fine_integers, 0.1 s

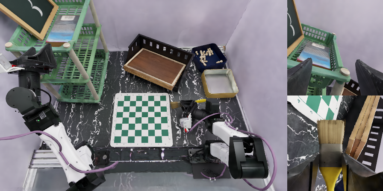R 259 -191 74, 46 79 -41, 38 24 89, 37. L 245 364 533, 88 6 46, -12 -93 36, 70. Camera -183 15 948, 50 1 -86, -1 -100 -2
25915,-19104,7363,9053,23366,15984,3716,24479,36376,53290,14494,3571,24243,6964

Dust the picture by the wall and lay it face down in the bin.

25888,-19080,7359,9028,23379,15994,0,25155,38566,54863,15034,3733,24107,6952
